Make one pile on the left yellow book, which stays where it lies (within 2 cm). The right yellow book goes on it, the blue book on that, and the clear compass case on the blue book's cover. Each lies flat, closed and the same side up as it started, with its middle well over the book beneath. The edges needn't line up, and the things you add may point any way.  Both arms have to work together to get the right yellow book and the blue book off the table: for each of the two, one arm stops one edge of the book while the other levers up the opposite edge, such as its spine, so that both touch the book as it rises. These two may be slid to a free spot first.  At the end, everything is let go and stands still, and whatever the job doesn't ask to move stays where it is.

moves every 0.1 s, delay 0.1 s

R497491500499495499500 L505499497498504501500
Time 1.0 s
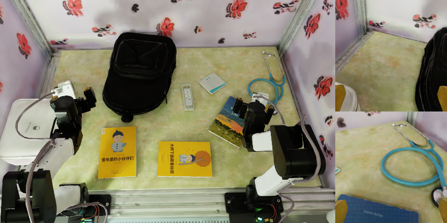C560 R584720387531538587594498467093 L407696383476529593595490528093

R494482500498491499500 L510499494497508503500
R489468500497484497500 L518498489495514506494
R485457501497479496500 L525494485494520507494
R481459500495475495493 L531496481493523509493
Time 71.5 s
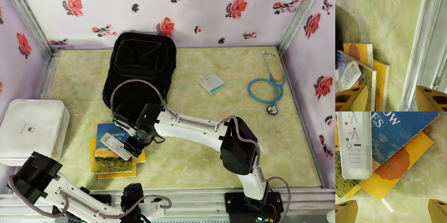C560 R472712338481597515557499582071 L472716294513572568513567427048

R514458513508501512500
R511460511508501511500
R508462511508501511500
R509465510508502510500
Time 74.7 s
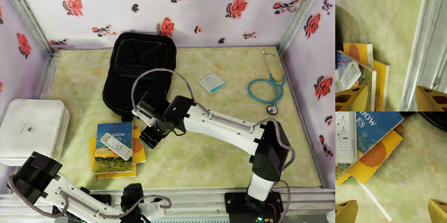C560 R483701342471593521558500581071 L472716294513572568513567427048

hold
hold
hold
hold
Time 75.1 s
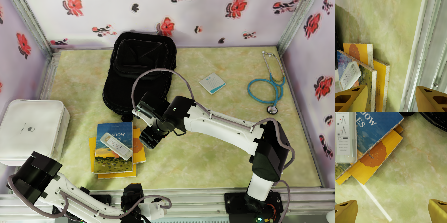C560 R483701342471593521558500581071 L472716294513572568513567427048

done
